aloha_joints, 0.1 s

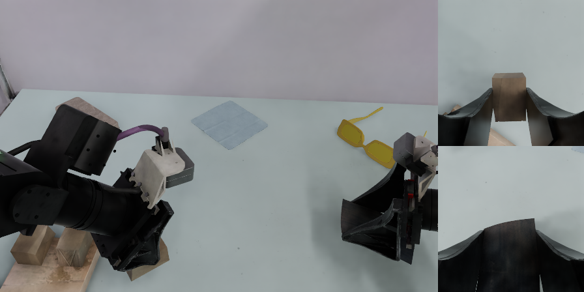R joints -6 95 42 4 -69 -46, 337 -189 96, 32 91 -27, 94 -34 -1, 61. L joints -29 79 47 -21 17 20, 270 117 101, 37 -54 -76, -82 -58 1, 38. Camera -34 7 565, 75 3 -67, 5 -100 1
[-0.502, 1.381, 0.827, -0.373, 0.301, 0.357, 0.44, -0.107, 1.663, 0.737, 0.064, -1.209, -0.808, 0.70]

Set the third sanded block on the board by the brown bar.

[-0.398, 1.235, 0.741, -0.413, 0.242, 0.281, 0.00, -0.107, 1.663, 0.737, 0.064, -1.209, -0.808, 0.49]
